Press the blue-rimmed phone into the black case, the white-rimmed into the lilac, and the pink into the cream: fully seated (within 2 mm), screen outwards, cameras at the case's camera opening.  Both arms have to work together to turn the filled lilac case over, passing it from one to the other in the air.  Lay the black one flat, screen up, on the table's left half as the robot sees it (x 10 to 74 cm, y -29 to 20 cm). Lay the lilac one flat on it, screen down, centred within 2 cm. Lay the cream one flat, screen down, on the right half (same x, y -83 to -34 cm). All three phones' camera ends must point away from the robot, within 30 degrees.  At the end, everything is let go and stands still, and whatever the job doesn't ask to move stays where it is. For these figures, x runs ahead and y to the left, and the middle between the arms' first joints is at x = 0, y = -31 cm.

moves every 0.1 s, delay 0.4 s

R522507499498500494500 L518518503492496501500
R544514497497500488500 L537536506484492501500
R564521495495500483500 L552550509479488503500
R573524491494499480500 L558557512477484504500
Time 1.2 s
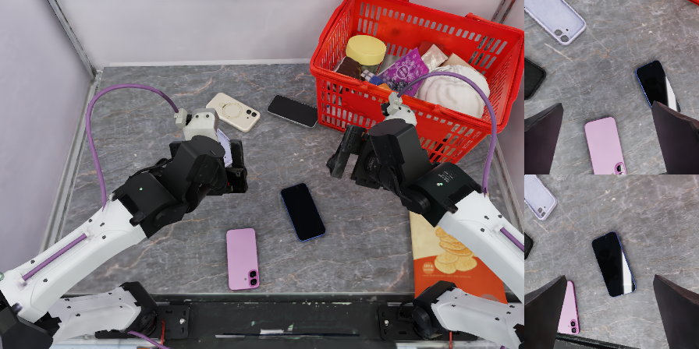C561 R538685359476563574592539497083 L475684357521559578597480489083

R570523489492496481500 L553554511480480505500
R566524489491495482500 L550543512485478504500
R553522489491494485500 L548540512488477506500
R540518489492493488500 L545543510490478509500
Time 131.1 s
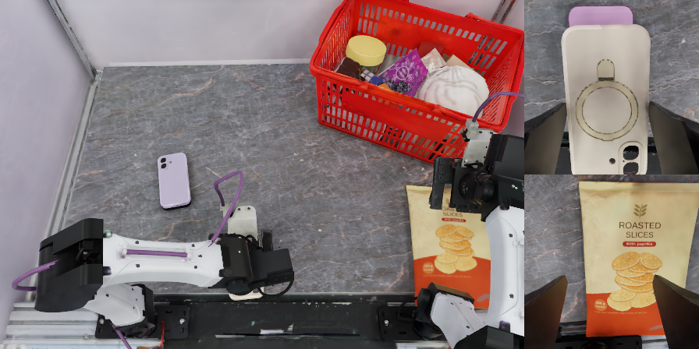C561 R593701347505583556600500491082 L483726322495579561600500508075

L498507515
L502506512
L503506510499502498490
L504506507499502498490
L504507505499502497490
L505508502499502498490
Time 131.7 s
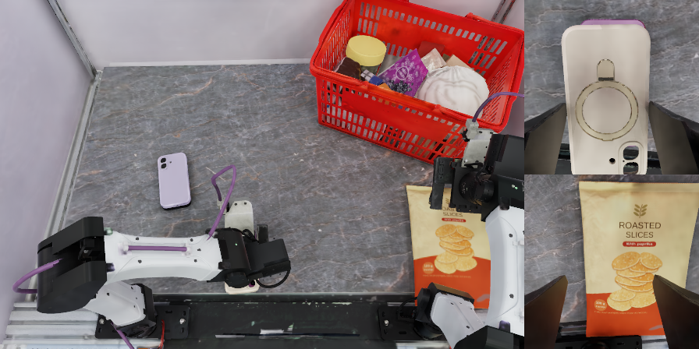C561 R593701347505583556600500491082 L480729327492579561600503510075

L504509502499502498490
L505508501499501497490
L505508501498501497490
L505507500498501497490
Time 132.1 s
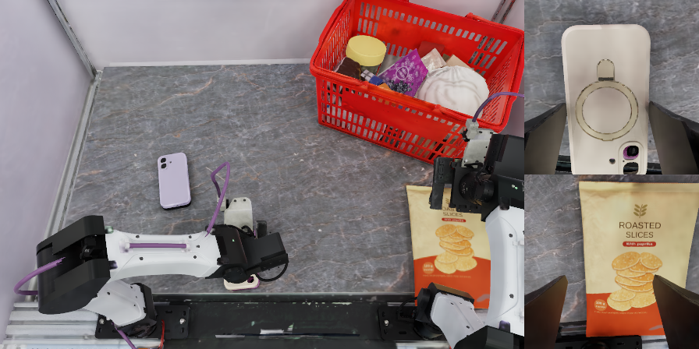C561 R593701347505583556600500491082 L479730329493579561600503509075

L505506500498501497490
L505505499498501498490
L505504498
L505502498498500498490
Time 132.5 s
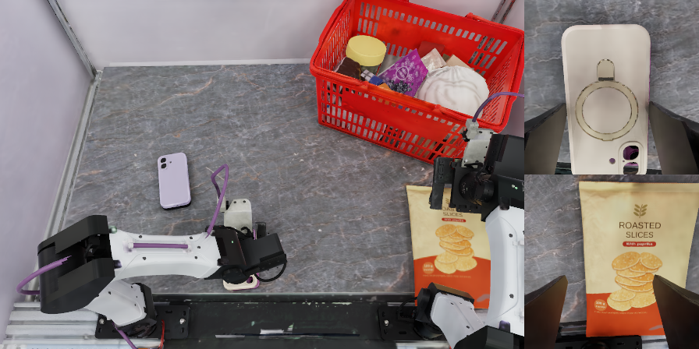C561 R593701347505583556600500491082 L479732330493579561600502508075

L505501498498500497490
L505501499498500497490
L505501499498500497490
L505501498498500497490
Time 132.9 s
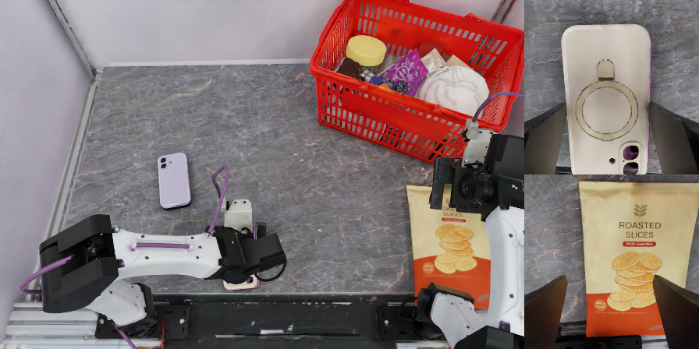C561 R593701347505583556600500491082 L479734330493579561600503508075

L504501498
L503501498
L502500498
hold
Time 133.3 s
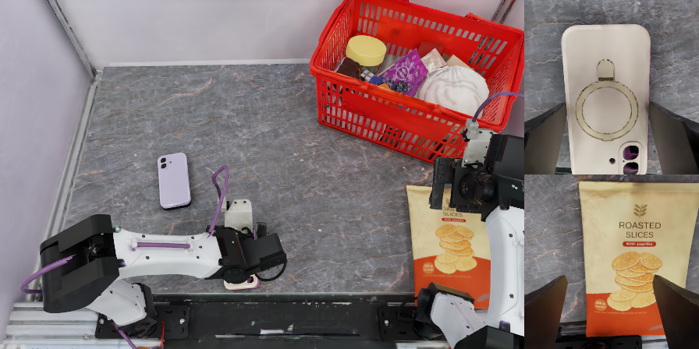C561 R593701347505583556600500491082 L479734330494579561600502508075

hold
hold
hold
hold
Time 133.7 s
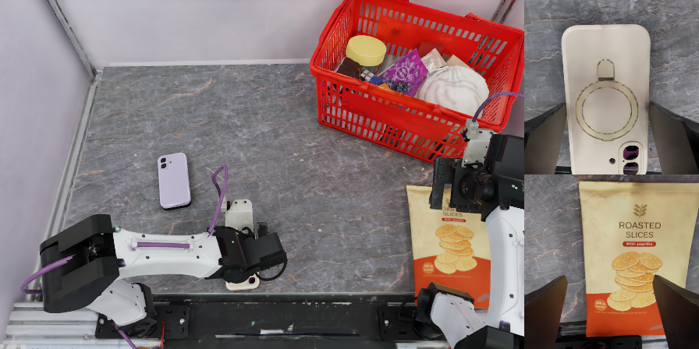C561 R593701347505583556600500491082 L480734329495580560600501508075

L500499501
L501499501
L502498502
L502498502
L502498502
L502498502
L502498501
L502499501
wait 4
